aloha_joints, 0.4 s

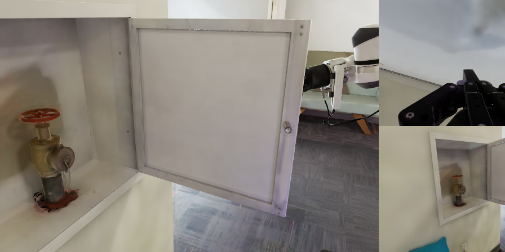R joints 27 -43 -78 -118 38 115 -21, 407 -370 489, 82 53 -21, 7 27 96, 1. Camera 203 613 706, 44 -83 -35, -88 -47 0
[0.475, -0.759, -1.356, -2.059, 0.672, 2.004, -0.361, 0.01]

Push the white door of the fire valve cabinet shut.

[0.433, -0.758, -1.312, -2.103, 0.682, 2.022, -0.362, 0.00]
